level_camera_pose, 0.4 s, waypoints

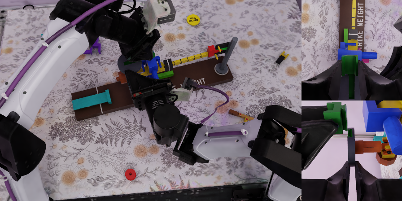R -55 624 363, -30 0 95, 1 100 1, 10. L -11 589 414, 69 69 22, 29 1 -96, 24. Camera 813, -1 91 42, 100 1 0
R486656341470500595501600501010 L497647354569569522529501404024

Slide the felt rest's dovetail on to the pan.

R486655341470498595500600502000 L496649353569569521529501404000
